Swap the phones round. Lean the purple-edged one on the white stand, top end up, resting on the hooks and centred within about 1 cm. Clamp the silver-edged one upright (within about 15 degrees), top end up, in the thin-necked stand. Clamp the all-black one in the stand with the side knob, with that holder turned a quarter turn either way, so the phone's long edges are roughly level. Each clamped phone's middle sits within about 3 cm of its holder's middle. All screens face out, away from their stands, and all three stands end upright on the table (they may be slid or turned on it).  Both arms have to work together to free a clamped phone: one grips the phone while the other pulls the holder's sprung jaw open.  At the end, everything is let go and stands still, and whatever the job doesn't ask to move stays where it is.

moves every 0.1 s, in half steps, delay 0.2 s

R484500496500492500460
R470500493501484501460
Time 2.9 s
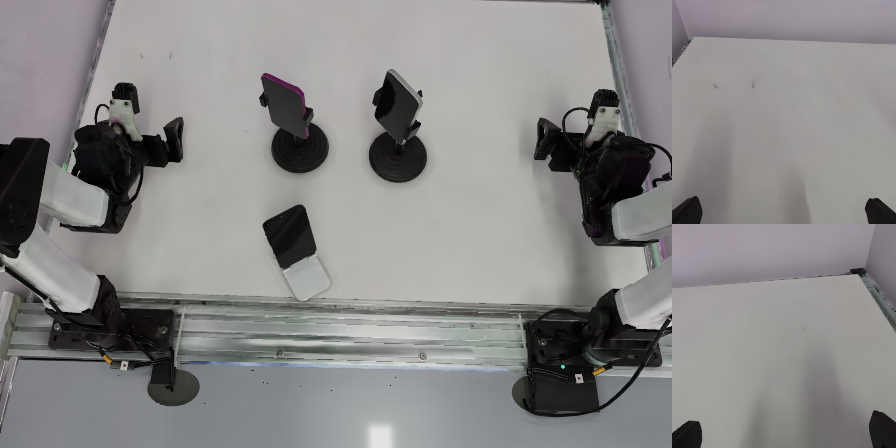C568 R603698384494532595599512502095 L419702387512539591599495489096

R443502484500472503470
R420502476500462503494
R402502469501454501500
R396498466503450503500
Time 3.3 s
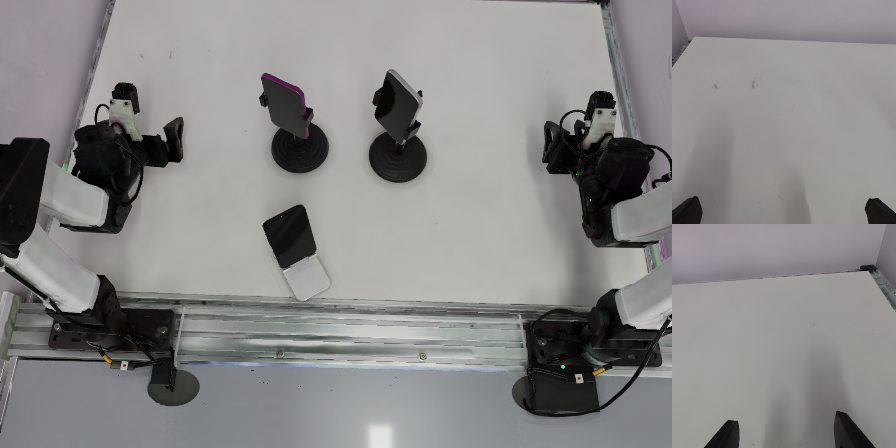C568 R600699383488533594599513508052 L419702387512539591599495489096

R416492472504458501500
R416488472506458503500
R412488470507456504500
R423488473507462504500
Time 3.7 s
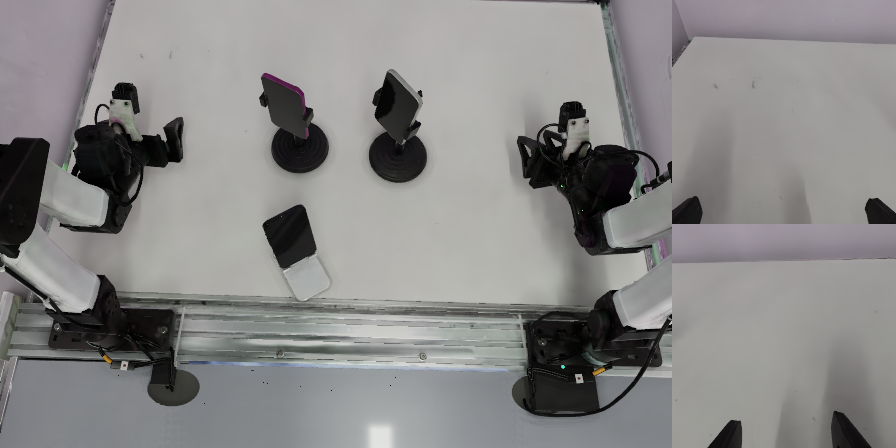C568 R587702377469535588595516528051 L419702387512539591599495489096

R419488472507458504500
R415490470507456504500
R427490474506462503500
R419490472507458504500
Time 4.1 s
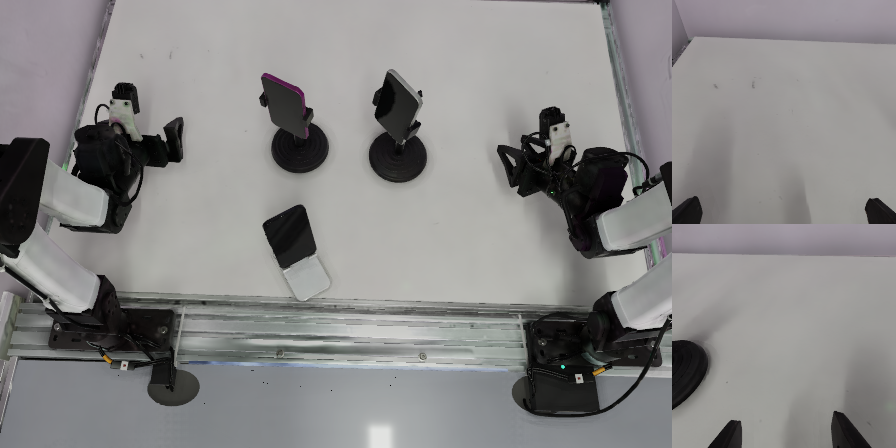C568 R576702373453534581588518544051 L419702387512539591599495489096

R415486473509456506500
R428488480507462504500
R420484479509460506500
R416478480513458507500
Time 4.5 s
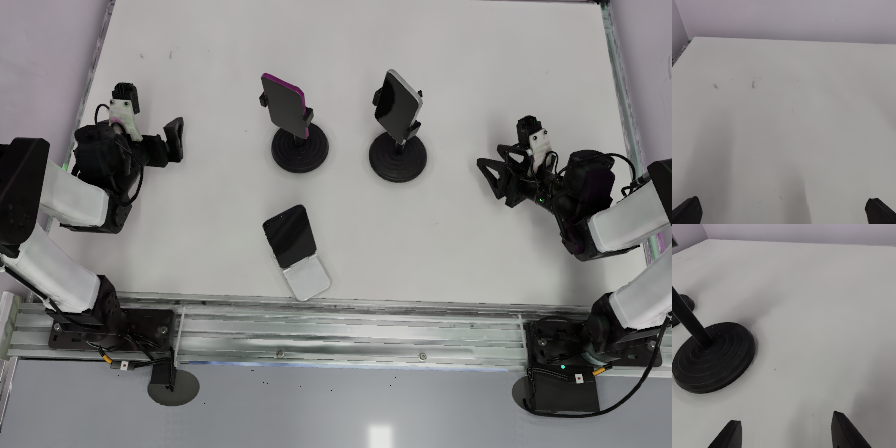C568 R565704367438535570578520559051 L419702387512539591599495489096

R426480481511462505500
R420484473510460507500
R419480469511458508500
R423482473511462508500
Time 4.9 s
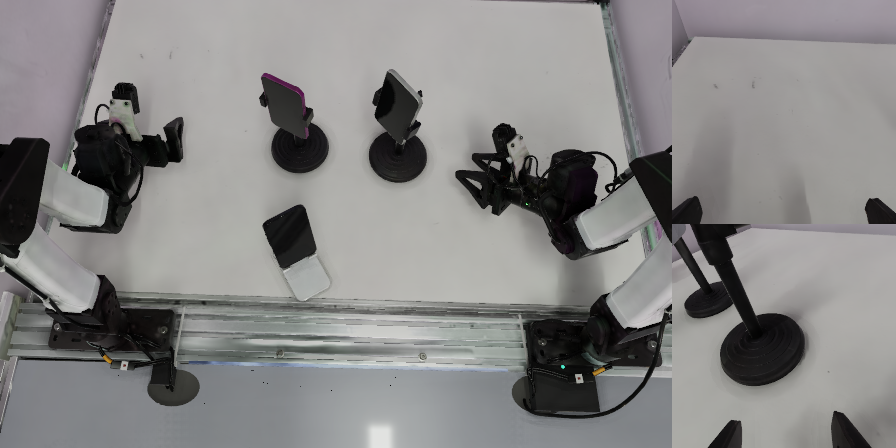C568 R556704362426534558566522571051 L419702387512539591599495489096

R419484466511460508500
R420484462510460510500
R424482463510462510500
R422482457510458510500
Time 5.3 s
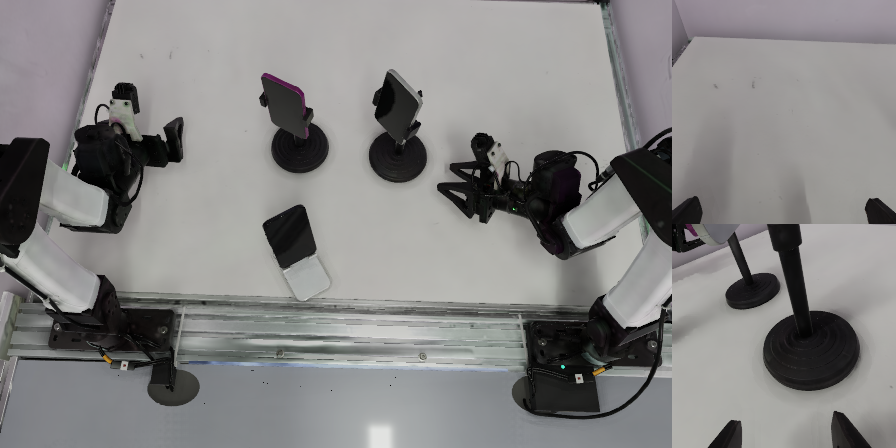C568 R546705355416533544553524582051 L419702387512539591599495489096

R420482453510458510500
R426482456510460510500
R424484449509458511500
R424484446507456513500
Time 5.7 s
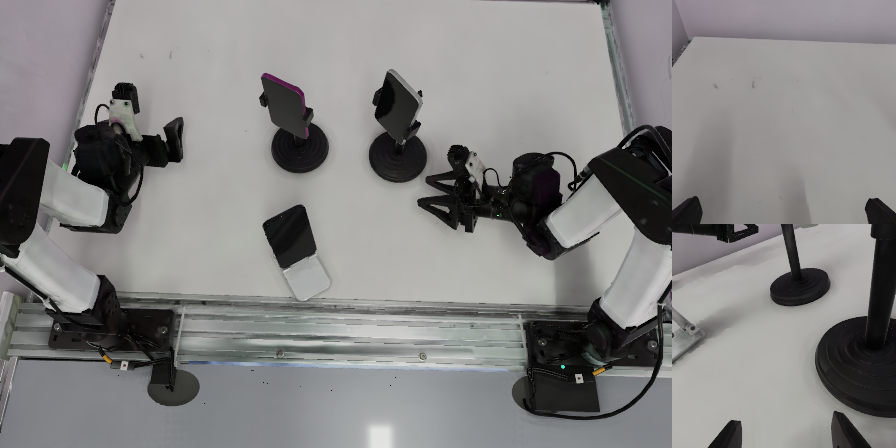C568 R535706348409530528536525590051 L419702387512539591599495489096

R431484453507460513500
R426478450507456513500
R424476449507452515500
R437476459507460513500
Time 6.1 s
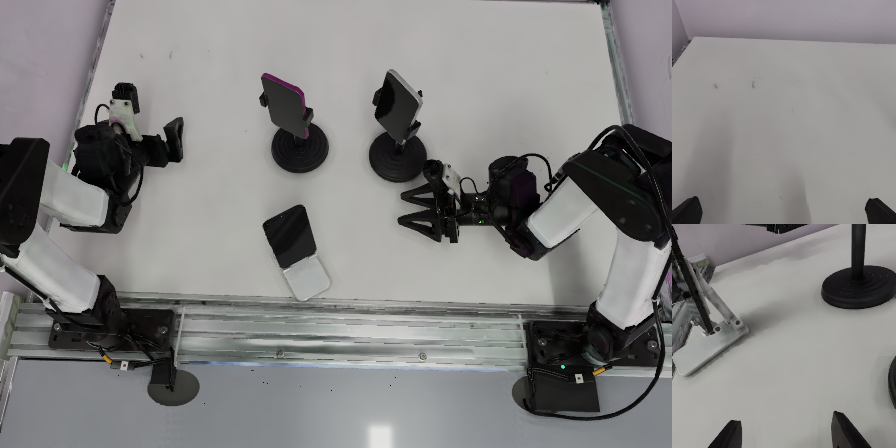C568 R526706339404528510518527595051 L419702387512539591599495489096

R434480459504458513500
R434478459503458511500
R444482468503466511500
R444482471503470508500
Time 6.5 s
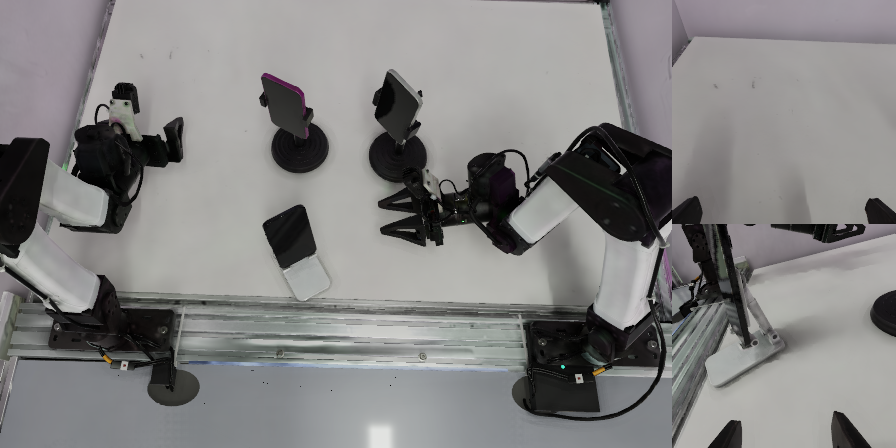C568 R517703334403521494499524597051 L419702387512539591599495489096

R453486474502474507500
R447484480503476508500
R459486482503480506500
R466494484501484504500
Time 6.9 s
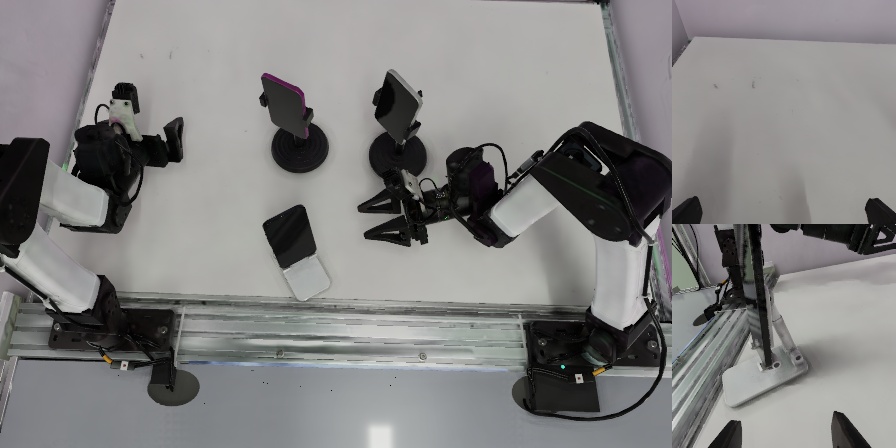C568 R509700331403517481485522596051 L419702387512539591599495489096

R471496483500488503500
R467494485501488504500
R469494486501490504500
R470492488501490504500
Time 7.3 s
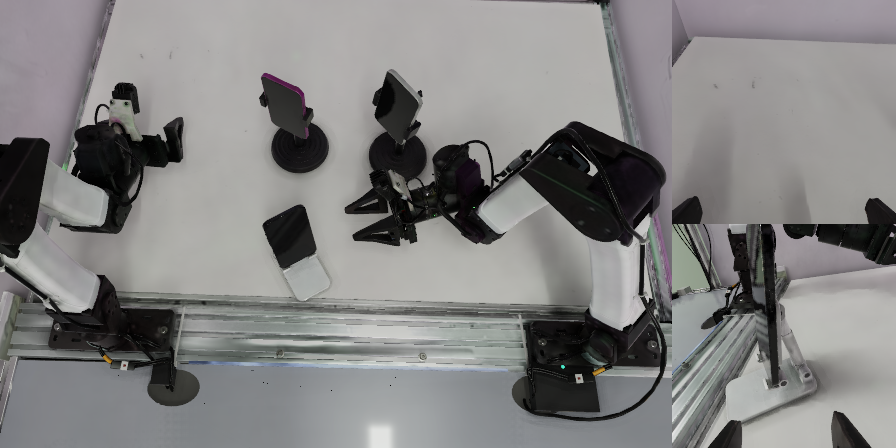C568 R505700329404515476479521596051 L419702387512539591599495489096

R477492492500492503500
R479492490500492503500
R477494489500494503500
R477496486499492501500
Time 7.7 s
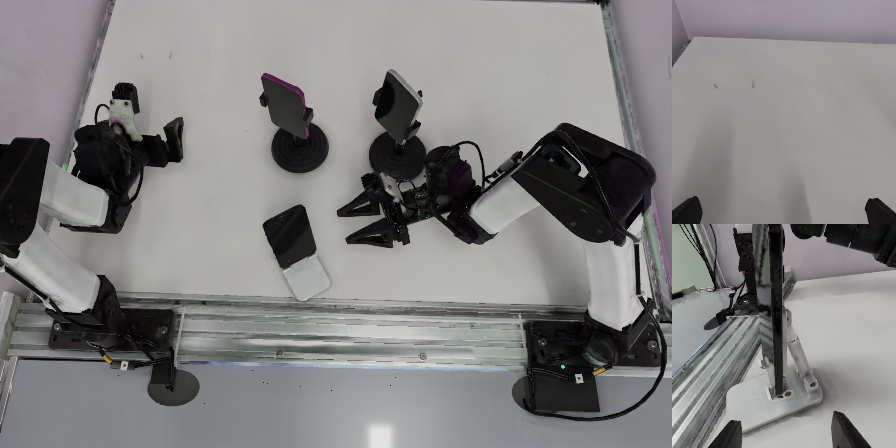C568 R502699328405515474477520595051 L419702387512539591599495489096

R480498489499494501500
R484496493
R489494497
R489494497
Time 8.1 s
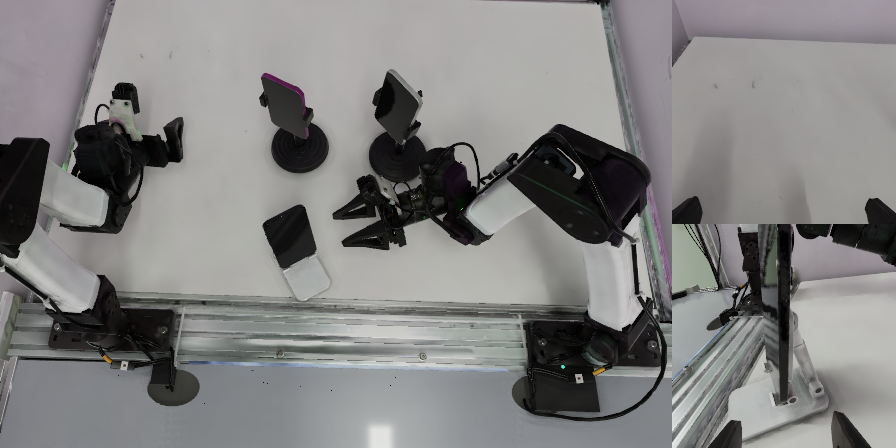C568 R501700327405514472475520595051 L419702387512539591599495489096

R489494497
R489494497
R490494499
R494496497
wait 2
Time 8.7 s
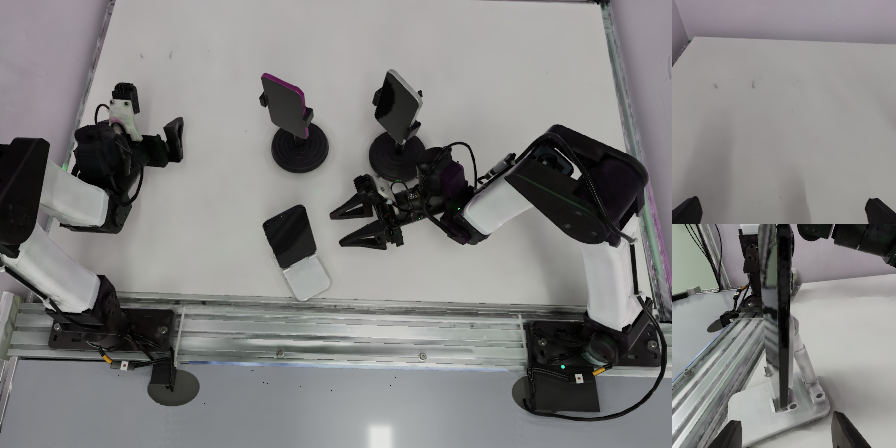C568 R499699326405514471474520595051 L419702387512539591599495489096

hold
R494502497
R487502499
R476504496
R466506495
R462506493
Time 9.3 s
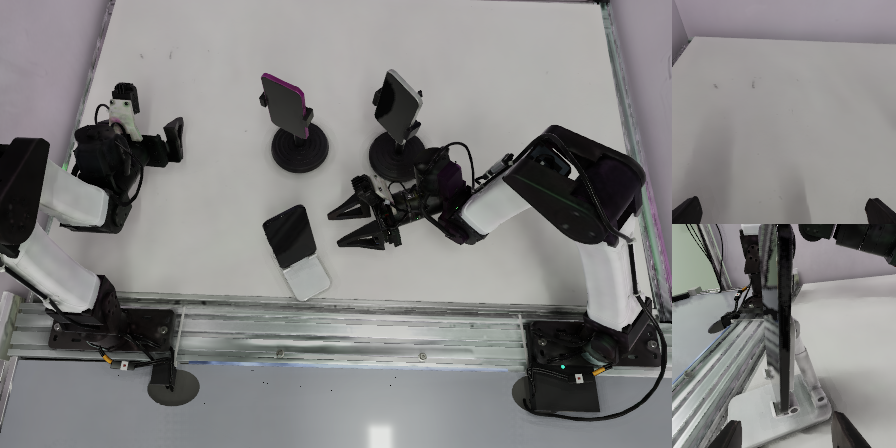C568 R498699326405513470473520594051 L419702387512539591599495489096

R465508496
R470506502
R476504505500506500500
R479504505
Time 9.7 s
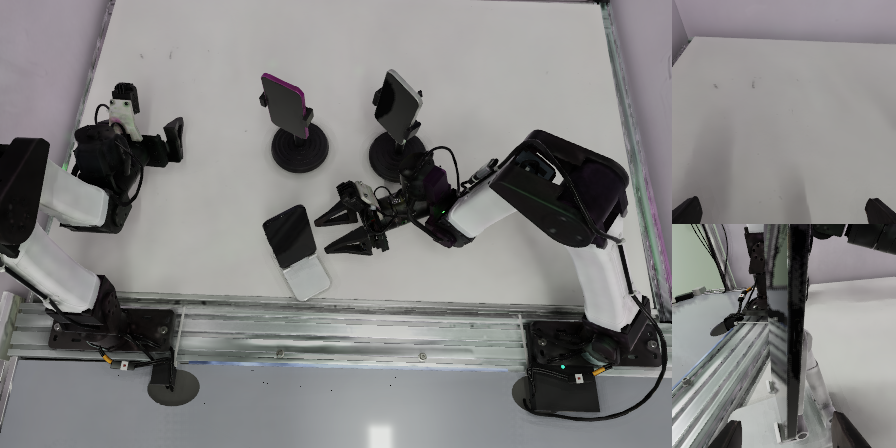C568 R493700323406513468471520593051 L419702387512539591599495489096

R480502503501504501500
R482500502
R483498503
R485498504
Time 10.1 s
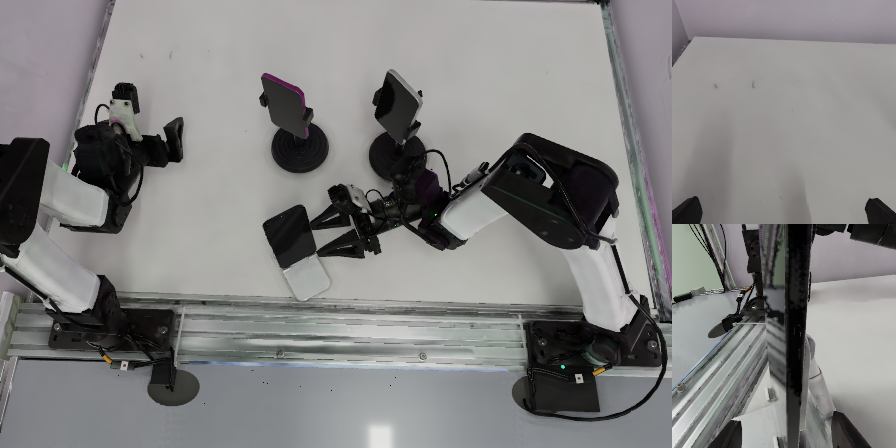C568 R490701322406513467470521593051 L419702387512539591599495489096

R489496506
R492496509
R496496510
R496496510
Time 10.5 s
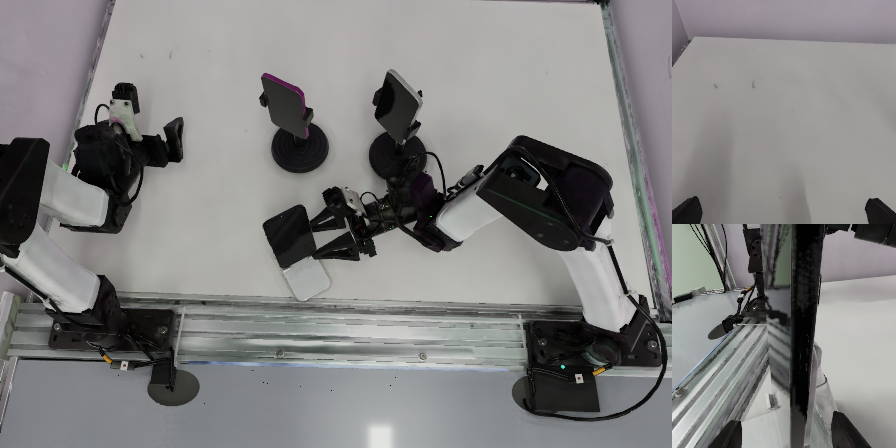C568 R488701321407513467470521593051 L419702387512539591599495489096

R496496510
R496496510
R497496509
R497496506
R499496504
hold
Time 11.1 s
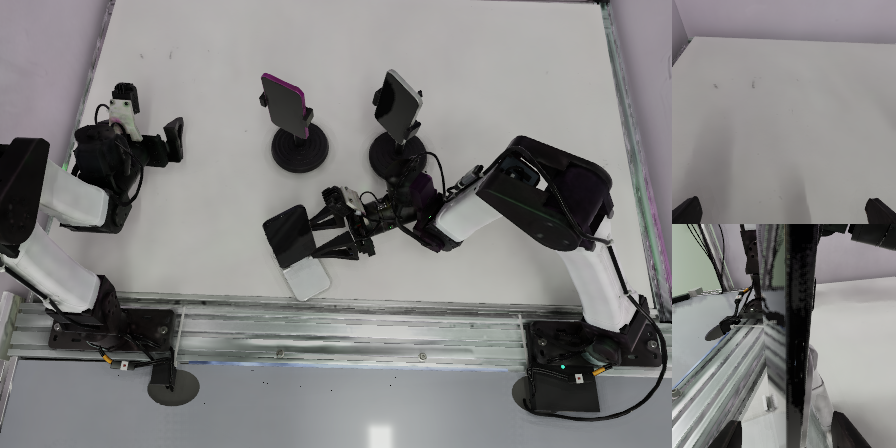C568 R488701322406513468471520594051 L419702387512539591599495489096

hold
hold
hold
R496500499500498500460
R491500497500498500460
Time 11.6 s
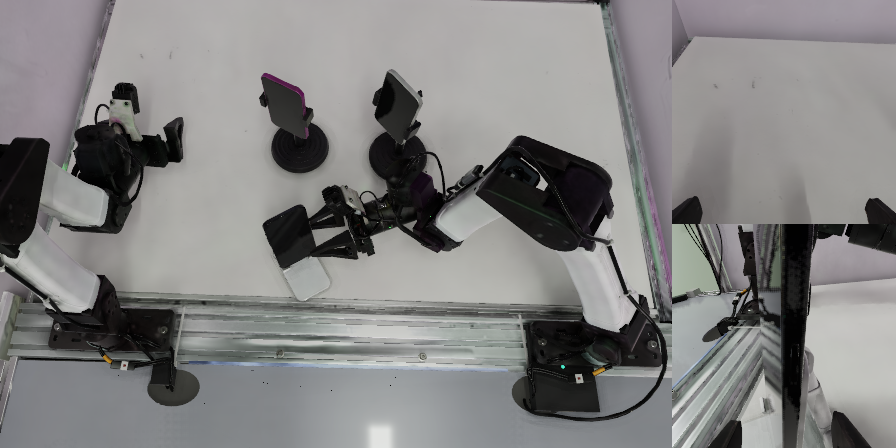C568 R488701322406513469472520594051 L419702387512539591599495489096

R491502497500498500471
R496506496499498499493
R497506494499498499494
R500504494499498499494
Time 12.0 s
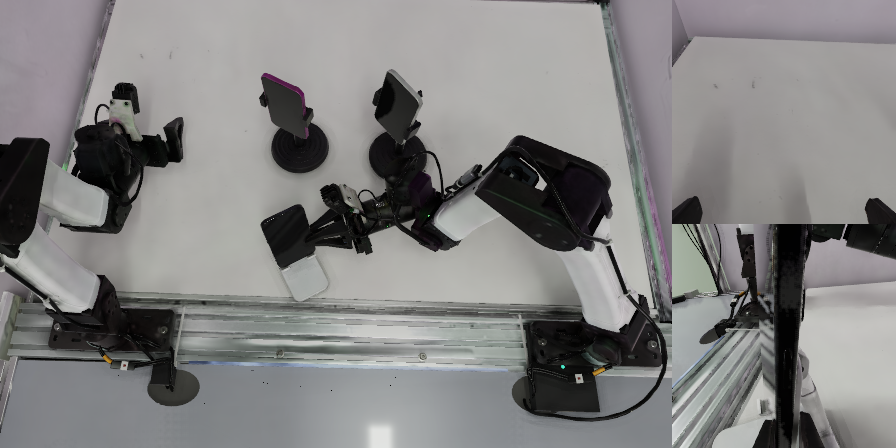C568 R487700323406512469472519594014 L419702387512539591599495489096

R500506494
R499506496499500496490
R499502499499502496490
R497498503499506499490
R497492509499512499490
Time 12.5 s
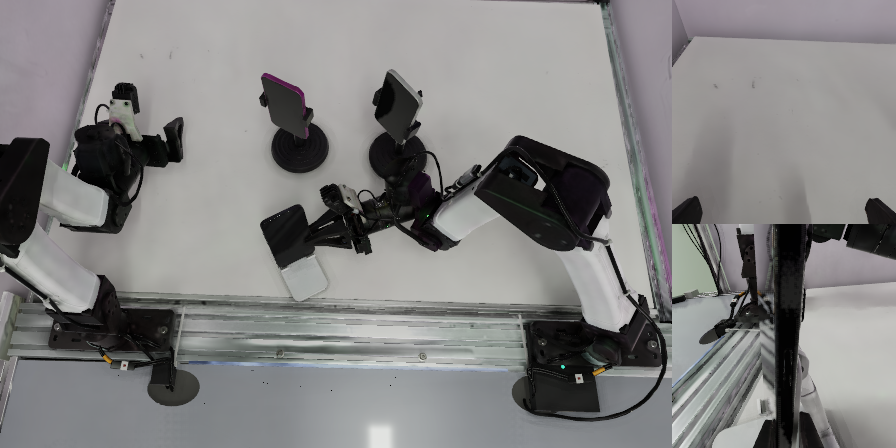C568 R486700323406512469472518594013 L419702387512539591599495489096

R497486514499518499490
R500482520500526500490
R505478527500534500490
R510478530500542500490
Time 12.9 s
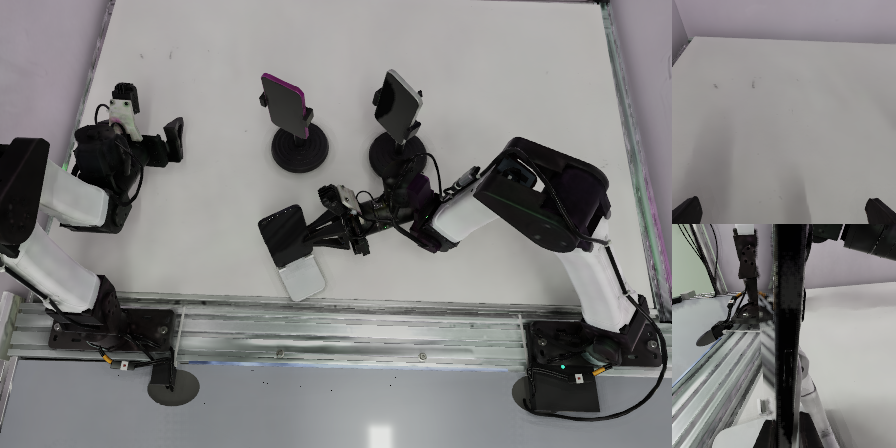C568 R485700323405512472474519595013 L419702387512539591599495489096

R515478537500548500490
R516478541500552500490
R518480545500554503490
R518480545500552503490
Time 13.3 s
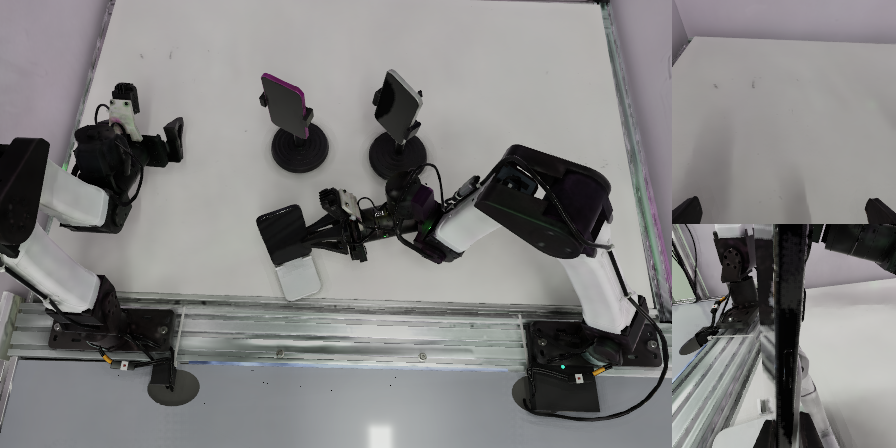C568 R485700323402513484486519597013 L419702387512539591599495489096

R519482544500550503490
R519486538501544501490
R520490534500538500490
R519496529500530500490
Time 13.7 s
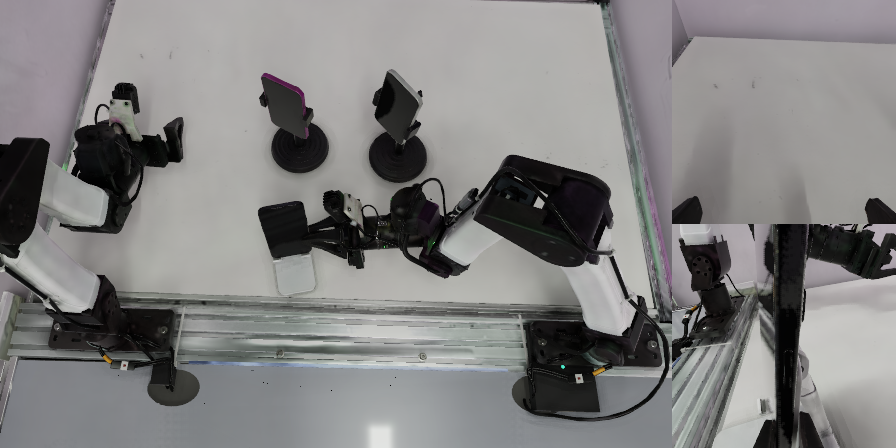C568 R485700325401513500502519598013 L419702387512539591599495489096

R520502528499526499490
R520504528499522499490
R520506525500518497490
R517506522500514497490
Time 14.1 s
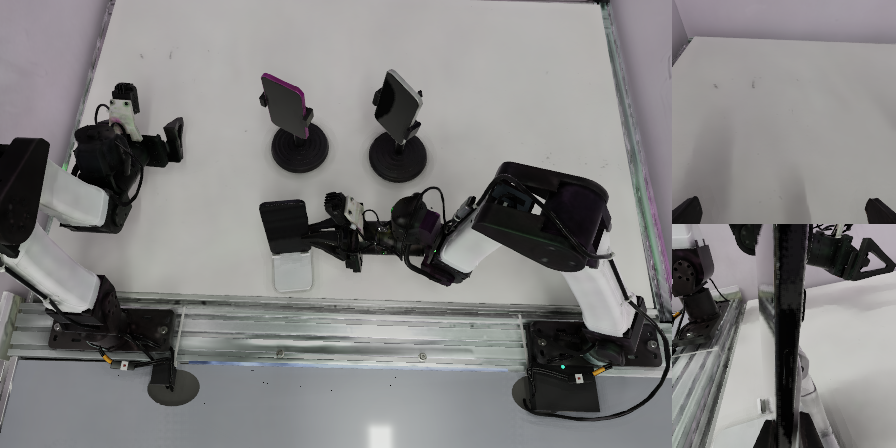C568 R485700326401512509511519598013 L419702387512539591599495489096

R517506520500512497490
R517506517500512497490
R517506517500512497490
R517506517500512497490
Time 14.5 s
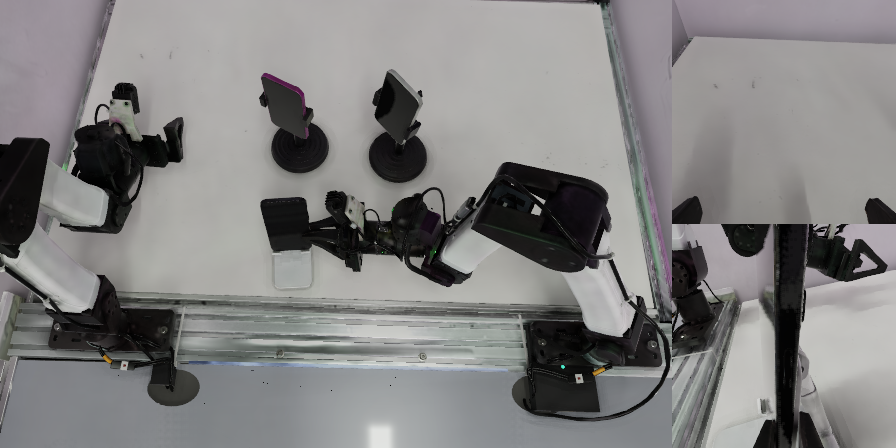C568 R485700326401512511513519597013 L419702387512539591599495489096

R516506515499510499490
R513506513497506497490
R507506507
R504504504
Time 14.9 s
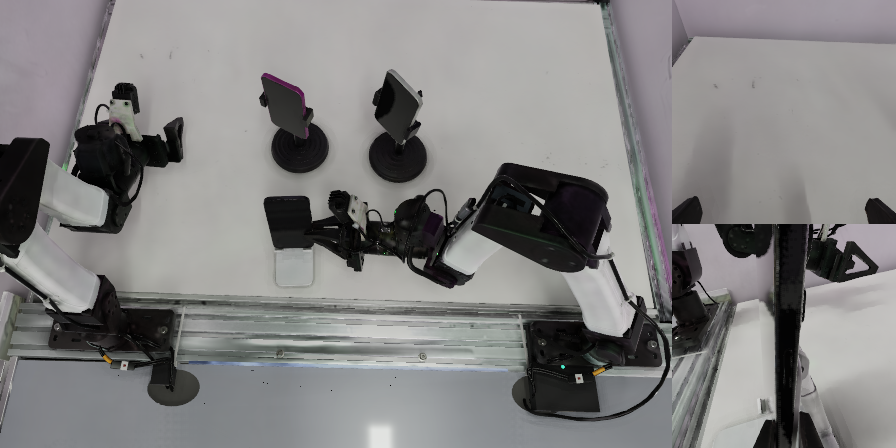C568 R486700327402512514516518597013 L419702387512539591599495489096

R504504504
R504506504
R504504504
R503504503
R501506501
R500506500
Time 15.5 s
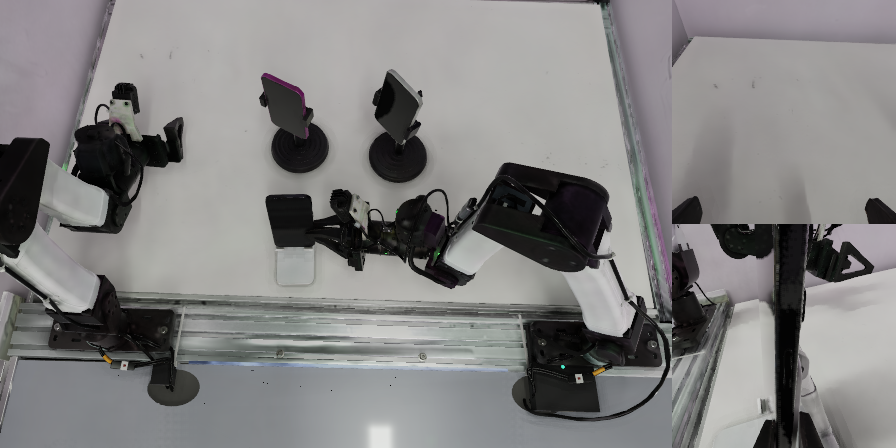C568 R486700328402512515517519597013 L419702387512539591599495489096

R500506497
R499506499
R499506499
R499506499
R499504499
R499504499
R499504499500500497533 L510496498501502501500
R499506499501500499533 L523492497501506501500
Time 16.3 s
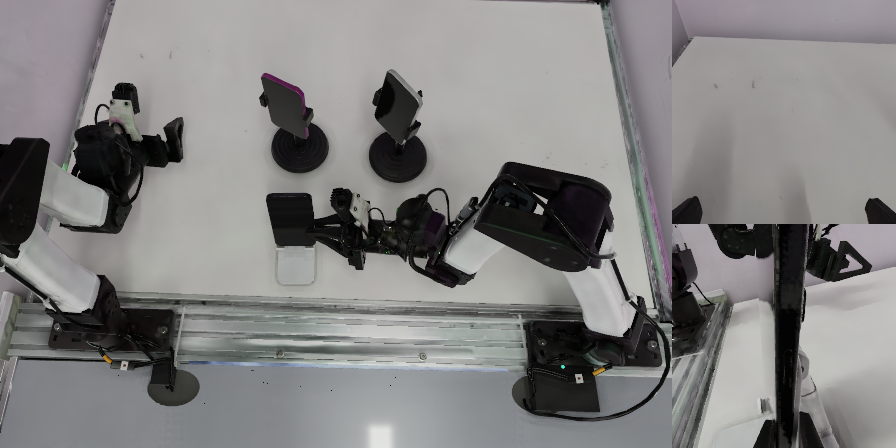C568 R487700328402512515517519597013 L419702387512539591599495489096

R499500499501500501527 L548478491506514500500
R493476493507496510500 L568466485510522501500
R491470492507496513500 L555466486510518501500
R494468492509496514500 L558458484511518500500
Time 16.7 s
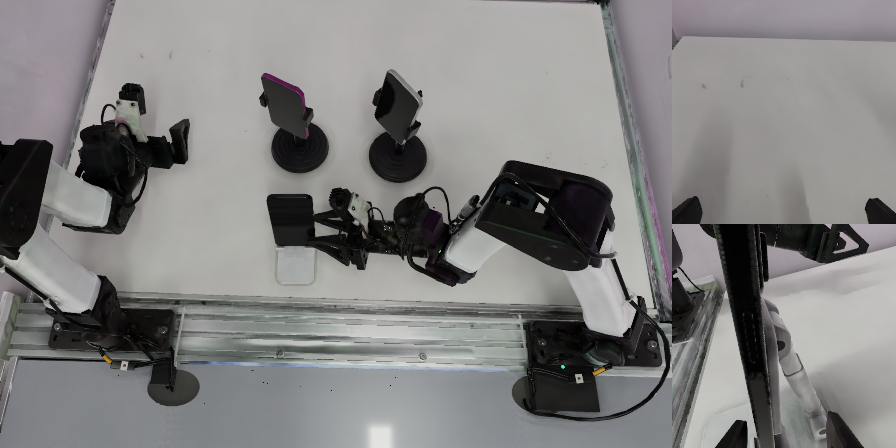C568 R488705330403519517520521596045 L424701386517539591599495484096

R497466492509496514500 L559458479510520501500
R500464492509494514500 L569454475511522503500
R508464489509494514500 L573446471513524501500
R515460484510492515500 L567444468514522500500
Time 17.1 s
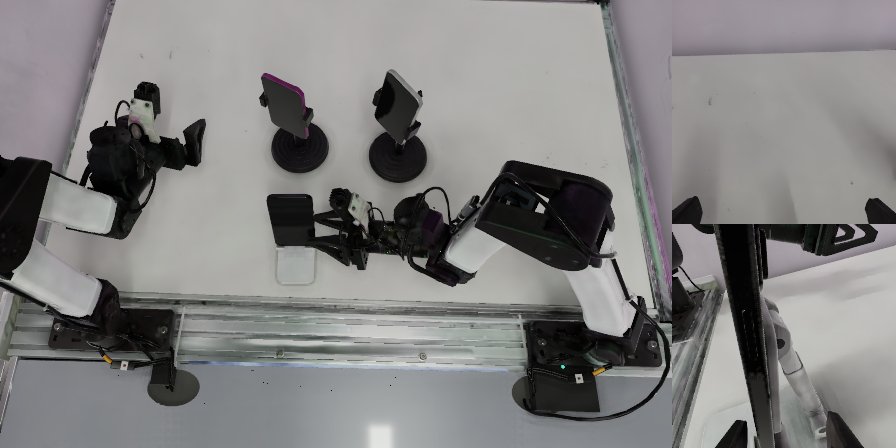C568 R488705329403520516521521596045 L433695383526534590596495474096

R518458481510492515500 L559450468511520500500
R527452484512488514500 L557448467513520501500
R534448485513486513500 L555448467511518503500
R537446485513486513500 L553450468510516501500
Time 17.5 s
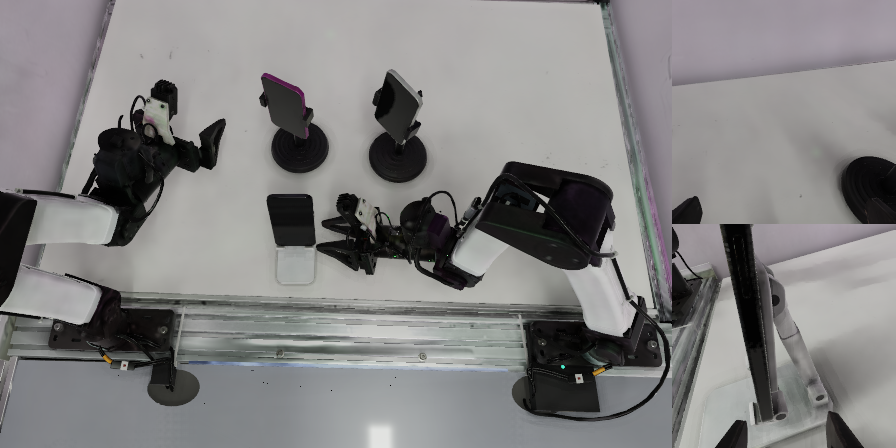C568 R492709328404524516522522595045 L445685378539526589592496461096

R548454488511484505500 L555446467510514501500
R556468491510482498500 L555444469510512501500
R564478492508482494500 L556442471510512501500
R569480500506484491500 L558436475511510500500
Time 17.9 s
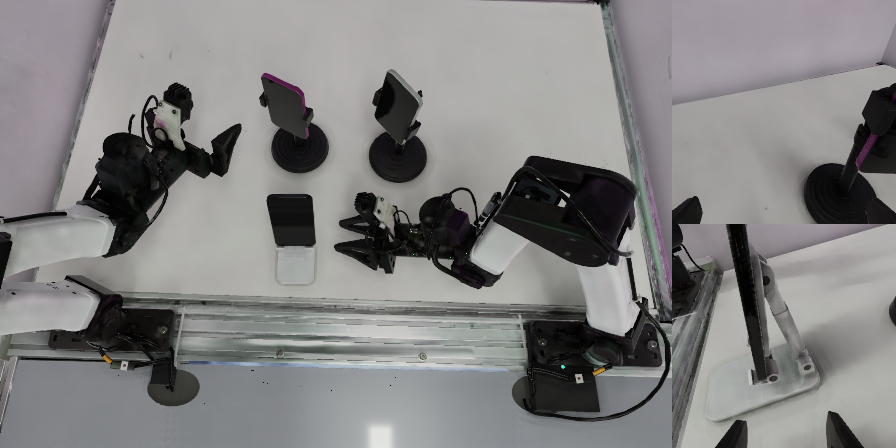C568 R501708328405527514521522595045 L455678371548521585587498451096

R571484499504482490500 L558434475511510500500
R575484500501482487500 L560434472511508500500
R548482496504482493500 L539450485508504500500
R548480494504484493500 L541450484507502501500
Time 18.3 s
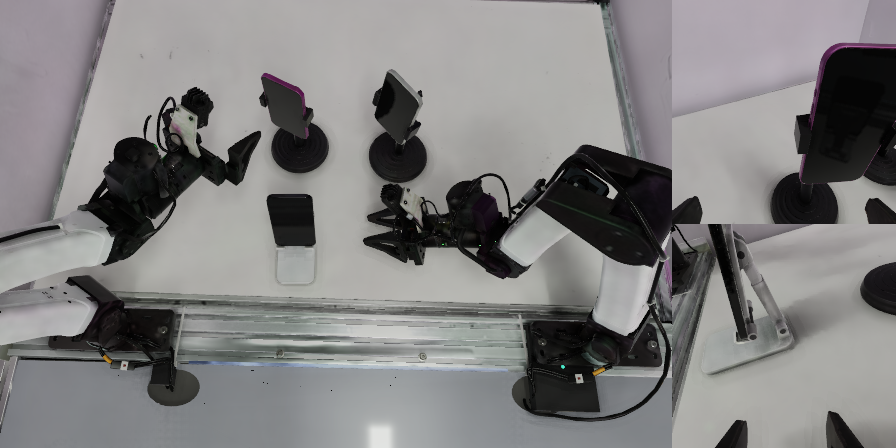C568 R514708331407535513522522595045 L465671365556517581582500443096

R551478494501484493500 L545450480507504501500
R565474499498486490500 L560442469507506501500
R548470502501486496500 L548446477508506500500
R541466498503486497500 L545448480508502500500
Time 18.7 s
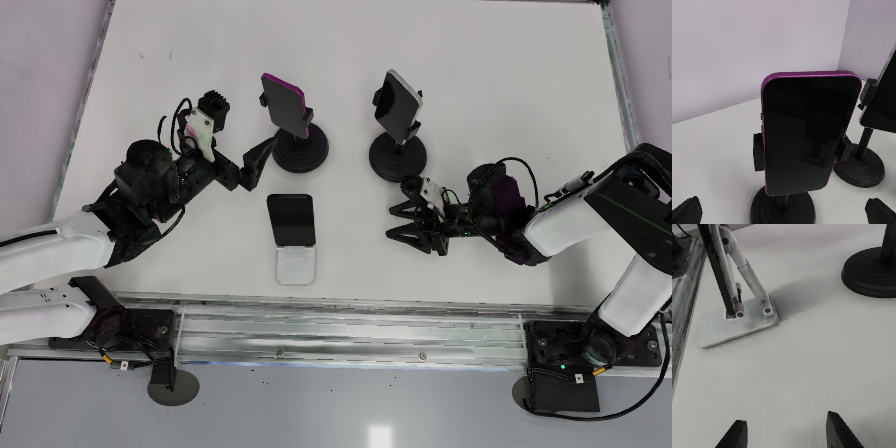C568 R523706334410541512523522595045 L473667360561517578579502438096

R538466495501484496500 L546452478507504501500
R547452506504486496500 L562446468507506501500
R536446512508488500500 L556450474507508498500
R531438514510488501500 L558462481506506503500
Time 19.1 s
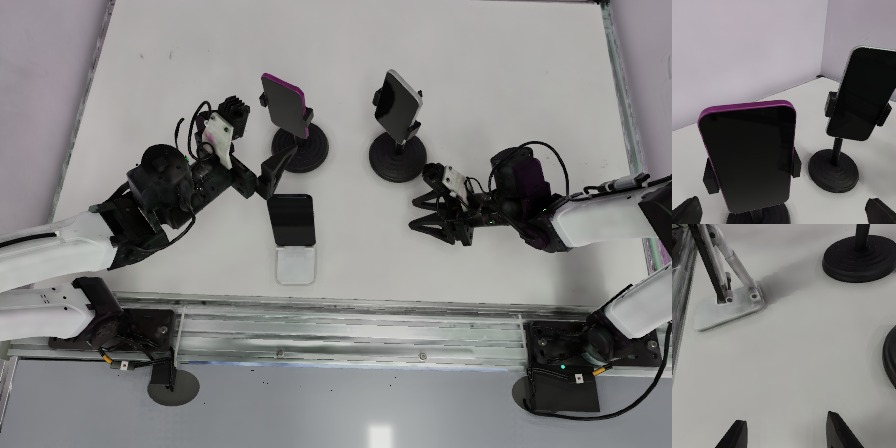C568 R533704337412547512525523594045 L481661354565515574575503434096

R533440507508486500500 L562472485506506506500
R543434511507488498500 L578470480504510507500
R531438511509488503500 L565468482506508503500
R533436507510488501500 L561476498506506506500
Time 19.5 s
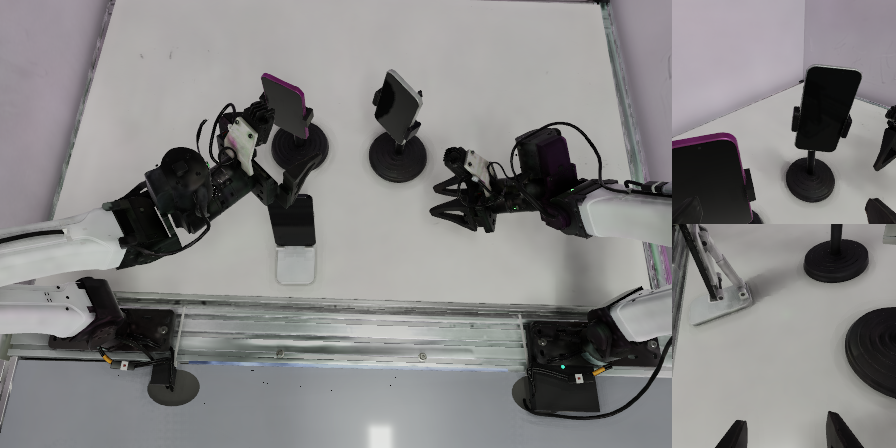C568 R542697341415550514528521594045 L491657349570515570570505429096

R537440502508488500500 L561484512506504506500
R547430506508490500500 L577490519506504508500
R555418512511492500500 L575494529504504507500
R555420509510492498500 L570496534504502504500
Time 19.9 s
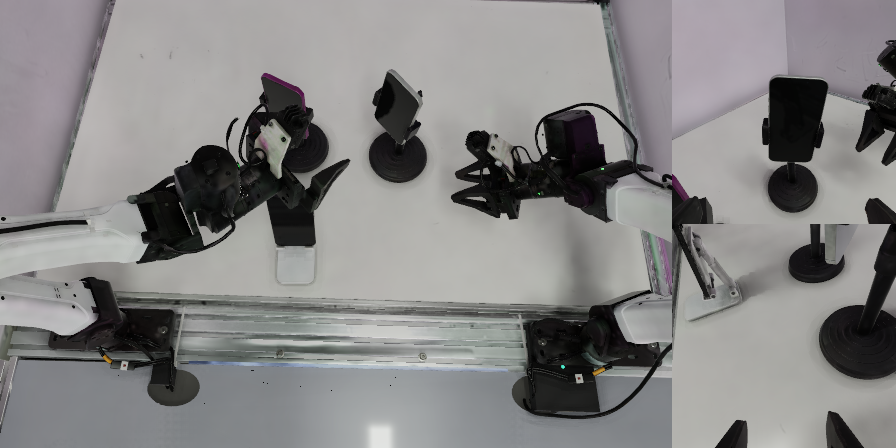C568 R550691344417553517531518593045 L501656347573517566566508425096

R557426502508490497500 L561496543504500504500
R557430499506492497500 L553494540
R557430499507492498500 L544488540
R557430499507494498500 L536486540
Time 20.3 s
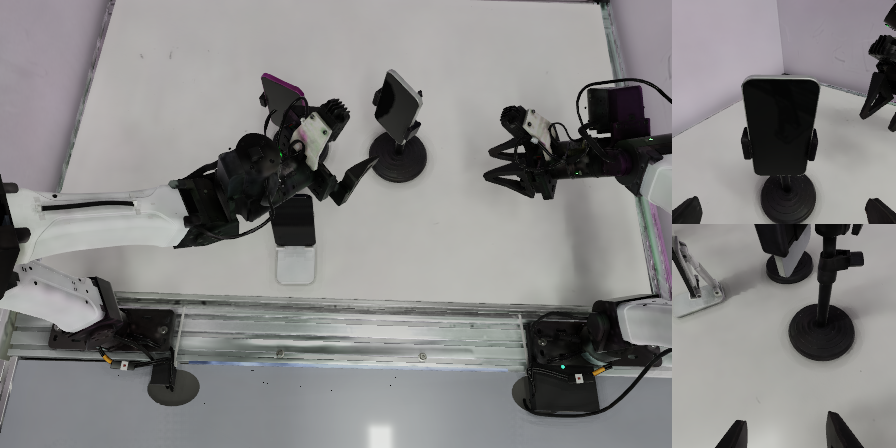C568 R562681349421557523536513592045 L512660351573521565564512424096

R554426502508494500500 L529478534504500496500
R551424505508496500500 L526474528504500493500
R547426506510496501500 L522470521506502491500
R528446505507494504500 L516474518504502493500
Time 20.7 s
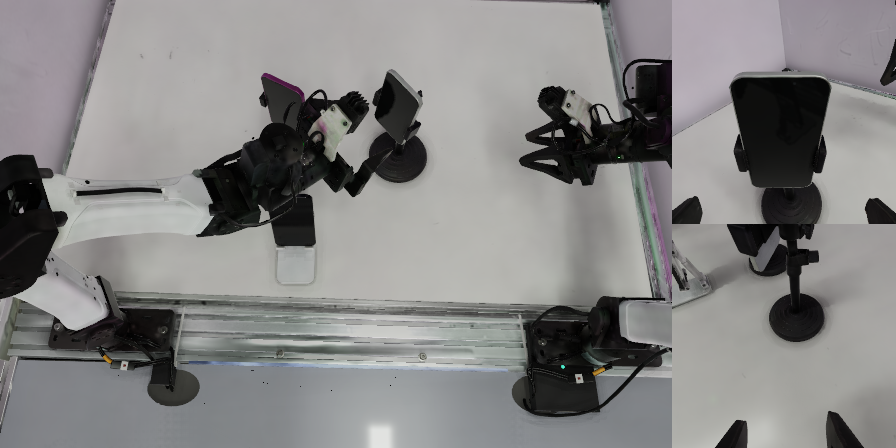C568 R574673352425561527541510591045 L516663356572523566565513425096

R523456505506494503500 L513476515506502494500
R516460507507494504500 L511472511506500494500
R516456512510496504500 L511470511506500491500
R516456515510496504500 L511470511506500491500
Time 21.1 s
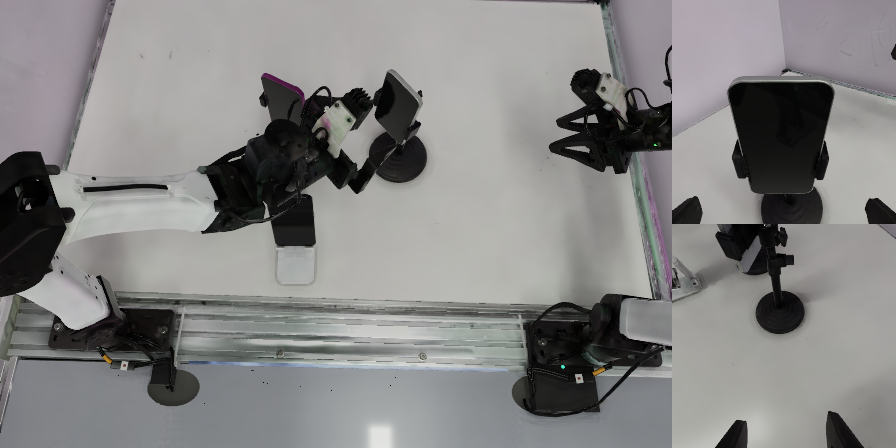C568 R582666353428562530544507590045 L517663357572524566565513425096

R512462514510496504500 L510472510504500493500
R504470513509494506500 L509474508504500493500
R502474513509494506500 L504478507503500494500
R500474514509494506500 L501490504
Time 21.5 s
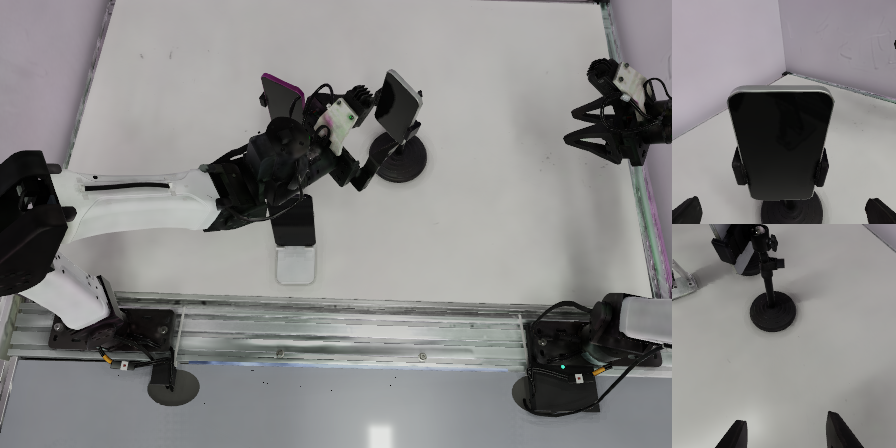C568 R585662354430563533546505589045 L518661357572522566565513425096

R502470518510496504500
R503470520511496505500
R505470518513496504500
R500476517510496504500
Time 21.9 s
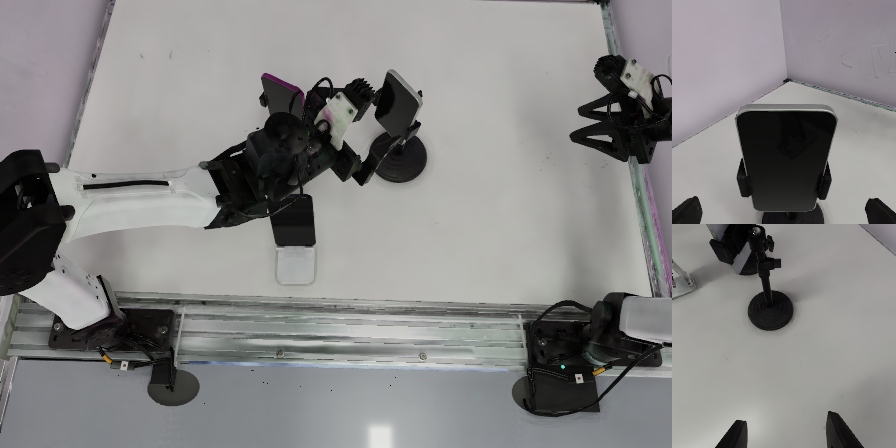C568 R587660354430563534546504589045 L518659358572520566565512425096

R495480514509494506500
R492482514509494506500
R492484514509494506500
R492482514509494506500
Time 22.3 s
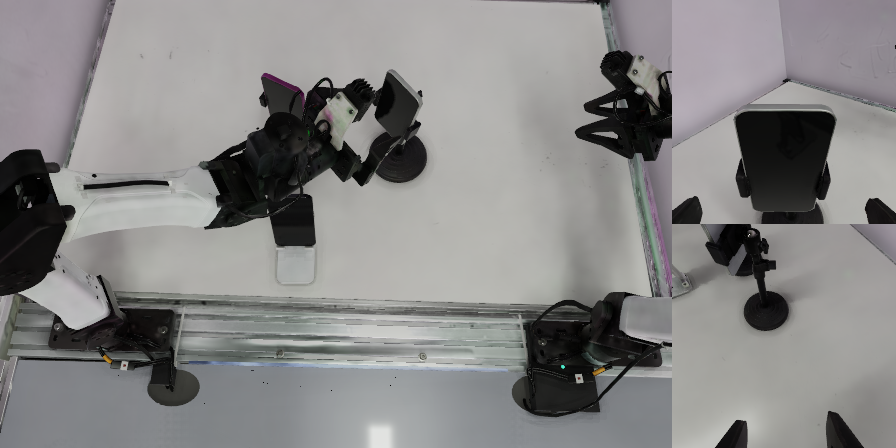C568 R588659354431563535547503588045 L519659358572520566565512425096

R492482514509494506500
R493484513509494506500
R492488509507496507500
R494490506506498506500
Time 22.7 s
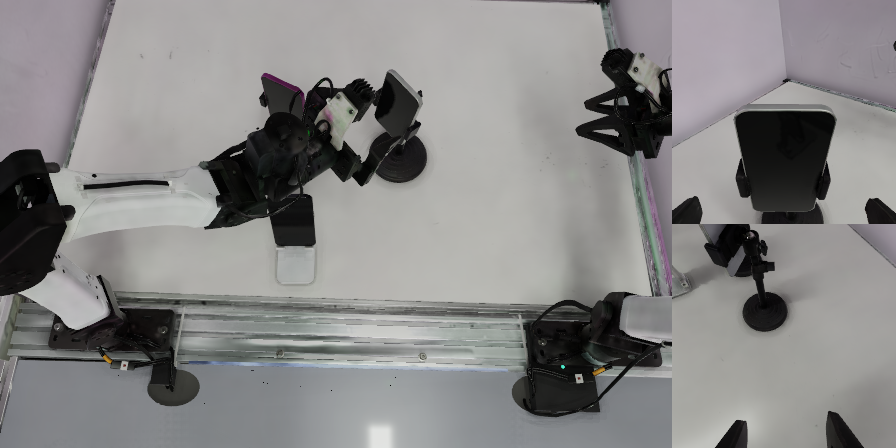C568 R588659355431563535547502589045 L519659358572520566565512425096

R496494504
R499496504
hold
hold
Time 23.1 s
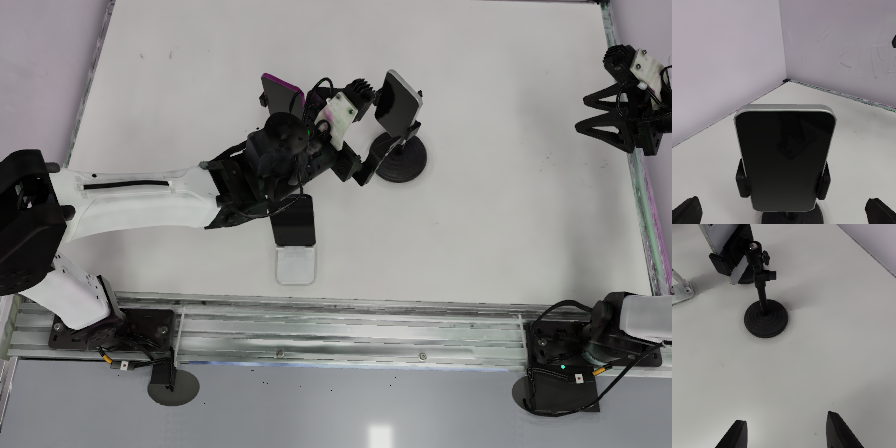C568 R588657356428560535545502589045 L519659358572520566565512425096

hold
hold
hold
hold
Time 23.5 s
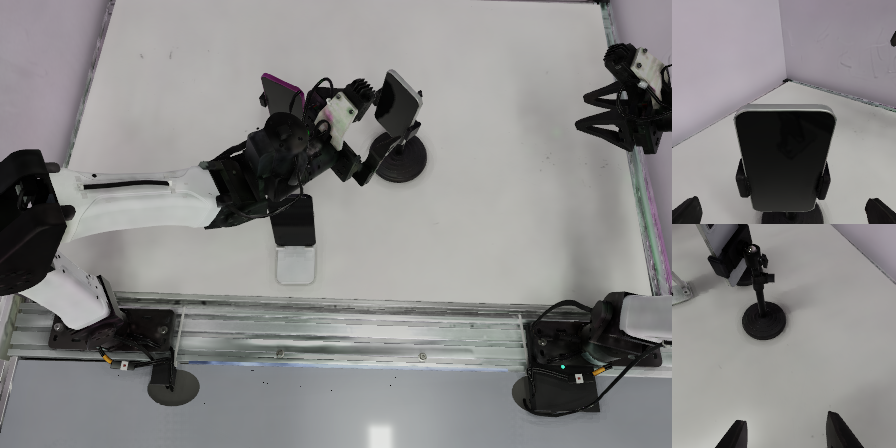C568 R588657357428560536545500589045 L519659358572520566565512425096

L503500503501500499500
L507498507
L516500515503498497500
L523498519
L529496528503498494500
L529494531503498494500
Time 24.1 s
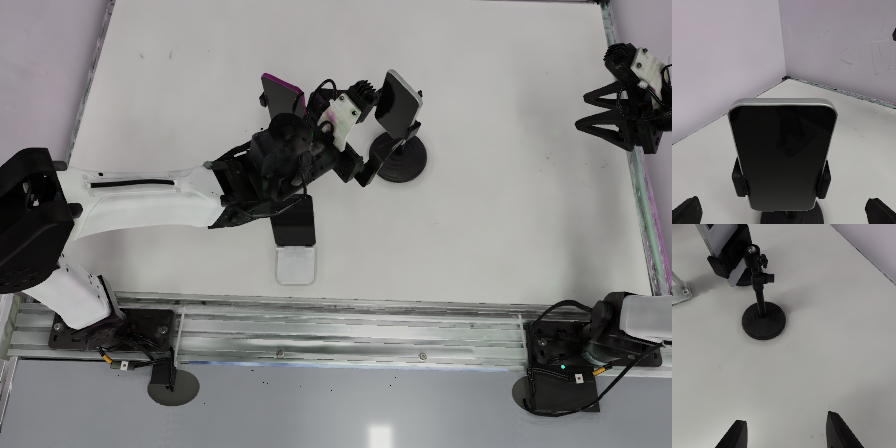C568 R588657357428560536545500589045 L520661359572521566565513425096

L519490524503498494500
L517488520503498494500
L517488517503498494500
L519486518503500494500
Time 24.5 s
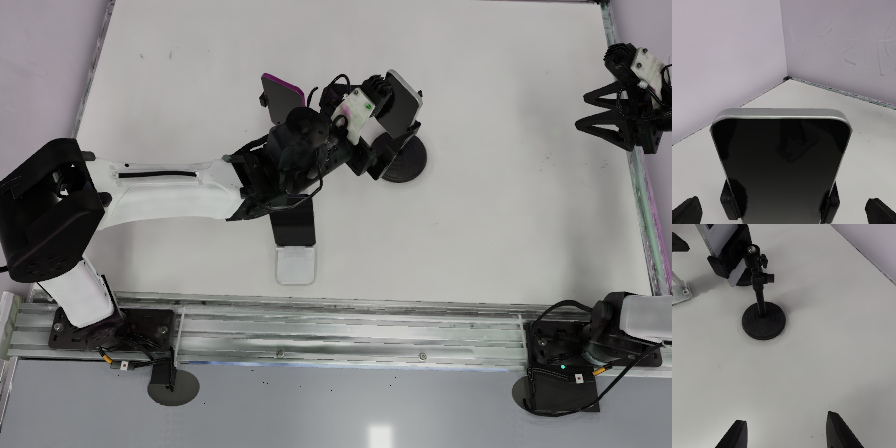C568 R588657357428560536545500589045 L524663362572521567566513426096

L517488520
L513490518
L514488517
R501504499 L511490511
